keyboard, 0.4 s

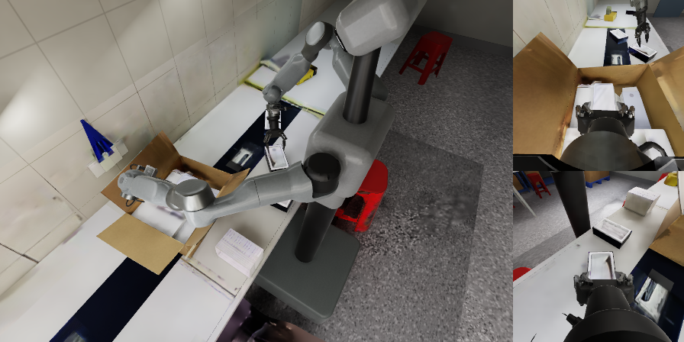R 109 1082 968, 11 83 -55, -98 0 -19, 82. L -360 1013 690, 27 80 54, 89 0 -45, 82. Camera 1163, 0 79 61, 100 0 0

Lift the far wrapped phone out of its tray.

R> a1 f3 s2 x9
